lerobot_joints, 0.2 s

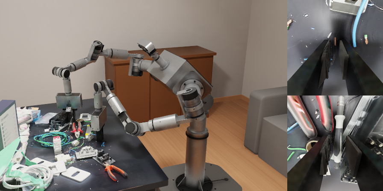R joints 60 76 -34 -32 116 92 -30, 778 -205 40, -5 -12 -99, 93 -36 -1, 24. L joints -28 98 -52 -64 -37 125 -41, 663 64 18, 0 0 -100, -49 -87 0, 14. Base. Camera 966 1606 833, -32 -88 -34, -94 34 0
{"right_j1.pos": 60.4, "right_j2.pos": 75.8, "right_j3.pos": -34.1, "right_j4.pos": -32.5, "right_j5.pos": 116.3, "right_j6.pos": 91.6, "right_j7.pos": -30.2, "right_grip.pos": 33, "left_j1.pos": -28.2, "left_j2.pos": 97.8, "left_j3.pos": -52.4, "left_j4.pos": -63.6, "left_j5.pos": -37.1, "left_j6.pos": 124.8, "left_j7.pos": -40.7, "left_grip.pos": 20, "forward.pos": 0.0, "left.pos": 0.0, "turn_left.pos": 0.0}

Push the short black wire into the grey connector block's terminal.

{"right_j1.pos": 60.3, "right_j2.pos": 75.3, "right_j3.pos": -34.1, "right_j4.pos": -33.6, "right_j5.pos": 116.3, "right_j6.pos": 90.7, "right_j7.pos": -29.3, "right_grip.pos": 33, "left_j1.pos": -27.9, "left_j2.pos": 97.7, "left_j3.pos": -52.2, "left_j4.pos": -63.7, "left_j5.pos": -37.1, "left_j6.pos": 124.5, "left_j7.pos": -40.7, "left_grip.pos": 18, "forward.pos": -0.2, "left.pos": -0.2, "turn_left.pos": 0.0}
